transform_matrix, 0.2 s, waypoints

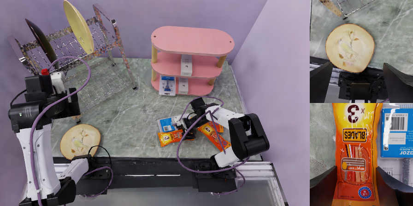R 186 -150 29, -18 68 -71, 97 24 -2, 56. L 174 338 316, 62 11 -78, 17 -99 0, 77. Camera -172 13 941, 52 -2 -85, -1 -100 2
right matrix: -0.154 0.972 -0.180 0.186 0.696 0.236 0.679 -0.150 0.702 -0.020 -0.712 0.029; gripper: 0.056
left matrix: 0.767 0.170 0.619 0.174 0.132 -0.986 0.107 0.338 0.629 -0.001 -0.778 0.316; gripper: 0.077

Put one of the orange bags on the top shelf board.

right matrix: -0.157 0.972 -0.177 0.188 0.693 0.236 0.681 -0.149 0.703 -0.015 -0.711 0.032; gripper: 0.051
left matrix: 0.768 0.170 0.618 0.174 0.133 -0.985 0.107 0.337 0.627 0.000 -0.779 0.315
